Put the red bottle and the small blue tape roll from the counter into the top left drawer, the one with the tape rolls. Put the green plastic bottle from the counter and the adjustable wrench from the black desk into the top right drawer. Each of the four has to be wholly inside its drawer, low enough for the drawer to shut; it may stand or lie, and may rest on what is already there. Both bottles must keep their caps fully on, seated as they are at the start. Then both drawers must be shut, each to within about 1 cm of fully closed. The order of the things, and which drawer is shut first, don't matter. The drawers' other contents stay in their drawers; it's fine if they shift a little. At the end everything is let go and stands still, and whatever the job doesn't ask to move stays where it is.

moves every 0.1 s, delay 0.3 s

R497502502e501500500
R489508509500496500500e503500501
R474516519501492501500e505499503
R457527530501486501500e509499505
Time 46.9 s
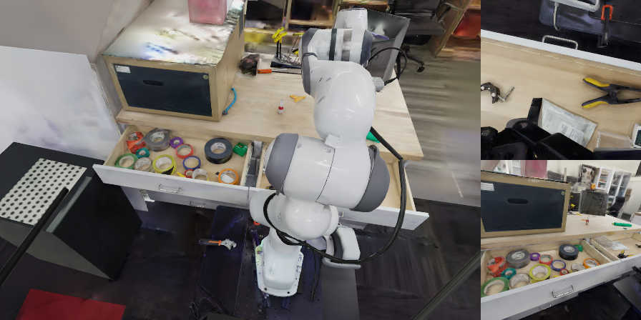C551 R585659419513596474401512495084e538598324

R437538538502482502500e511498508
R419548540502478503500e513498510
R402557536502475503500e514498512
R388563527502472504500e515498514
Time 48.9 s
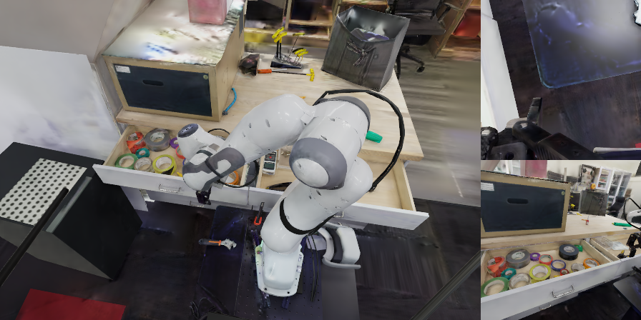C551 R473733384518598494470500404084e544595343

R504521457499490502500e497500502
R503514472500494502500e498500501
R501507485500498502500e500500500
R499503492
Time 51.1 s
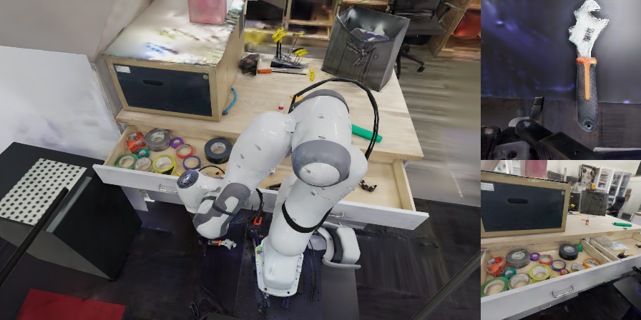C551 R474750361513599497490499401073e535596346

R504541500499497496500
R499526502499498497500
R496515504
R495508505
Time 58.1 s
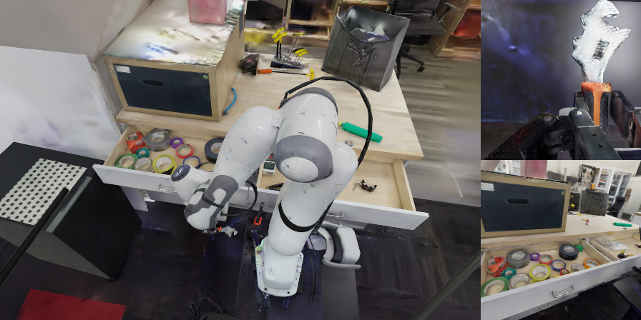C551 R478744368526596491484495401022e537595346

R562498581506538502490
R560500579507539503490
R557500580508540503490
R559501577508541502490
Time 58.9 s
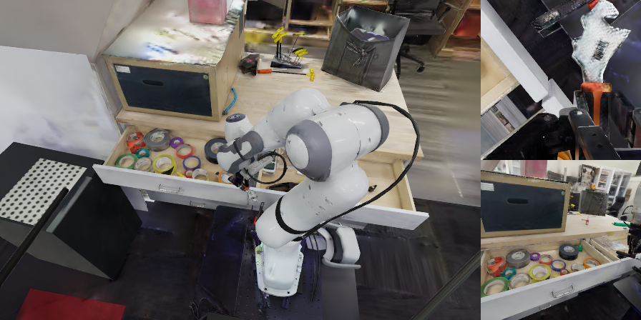C551 R509738413509598485420498441022e547596345

R590504541503542499490
R593503529502541499490
R593503520501541500490
R593503510500541501490
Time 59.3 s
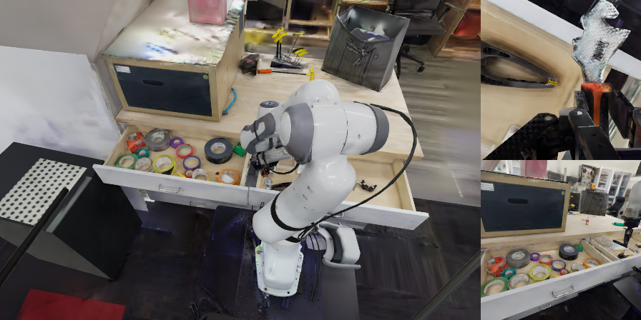C551 R534739428501599485402498481022e547596351

R593502503499540501490
R593502497498540501490
R593502493497539501490
R593501490496539501490
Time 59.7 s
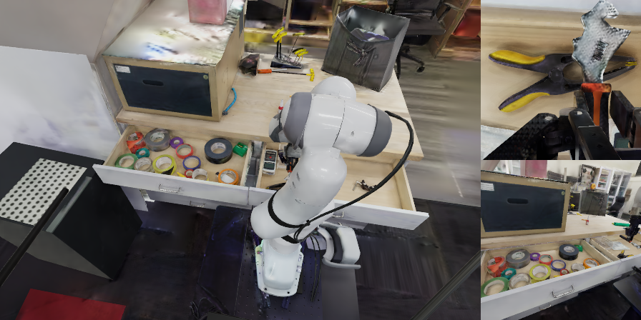C551 R563740432494599486403497522022e549596355

R594501489496539502490
R595501489495538502490
R597502489495537502490
R598503490494536502490
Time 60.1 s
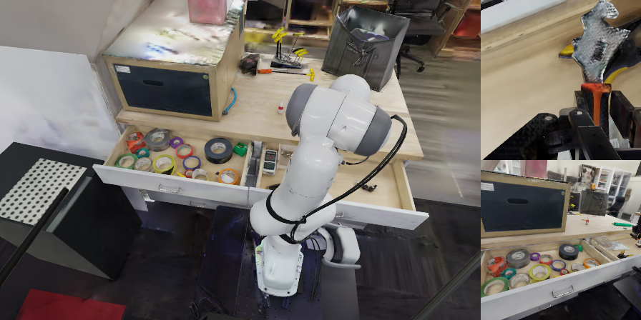C551 R591740429486599490421495561022e551598363

R599503490494535502490
R600504490494534502490
R602504490494533502490
R598511489494531502490
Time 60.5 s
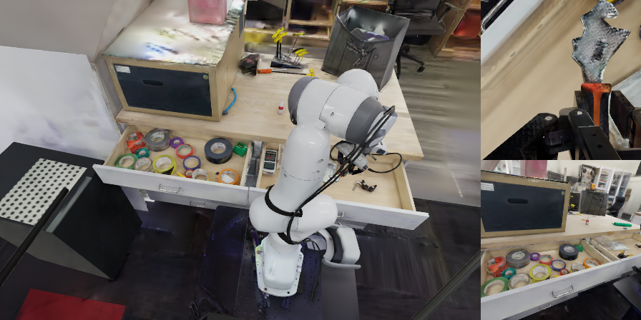C551 R619740426480598495452495587022e555603376

R594518489494530502490
R574538489494524502490
R557555490495519502490
R534566491496512501490
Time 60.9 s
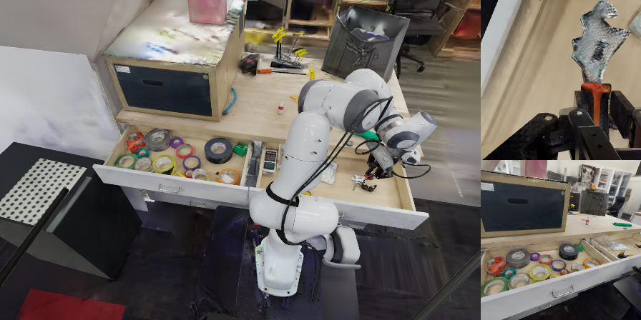C551 R647741422476597499483496598022e565615391

R518569492496507501490
R510562494497503499490
R509553495498501498490
R510540496500500497490
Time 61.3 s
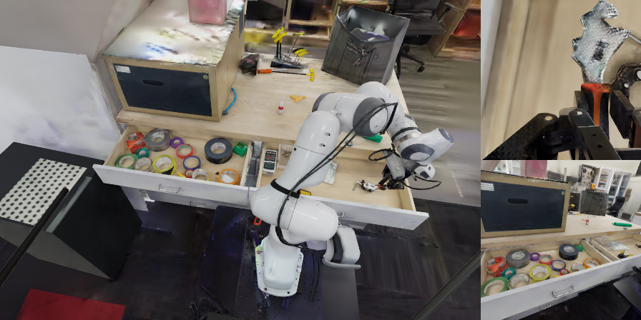C551 R659759418473596500499499600022e577629400

R511530495500500497490
R512518496501500496490
R512510497501499496490
R512502499501499497490
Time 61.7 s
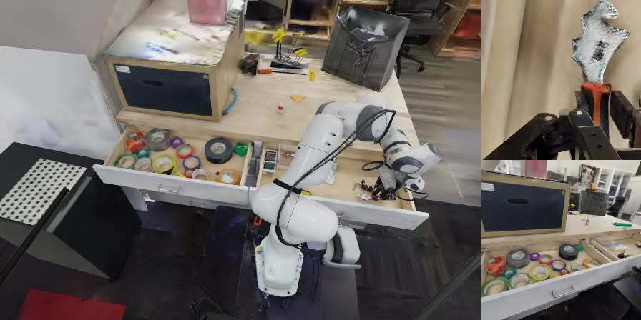C551 R658776416472596498500502600022e582639404

R511497500501499497490
R510497499501500497490
R509497498501500497490
R509497498
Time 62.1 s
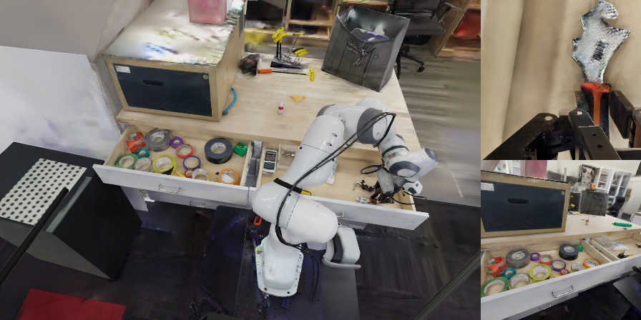C551 R658779416473596499500501600022e583642404

R509497498
R508497498
R505498499
R502498500
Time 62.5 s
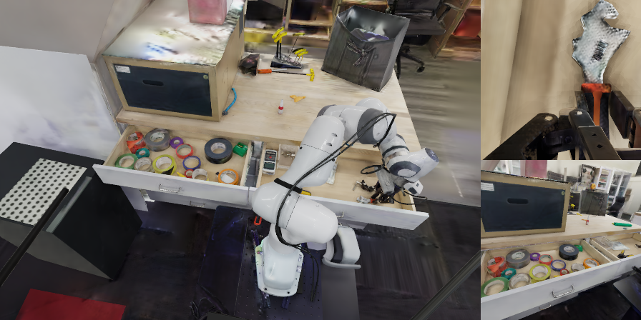C551 R659779416474596499500501600022e583642404

R500498501
R499498501
R499498501
R499498501
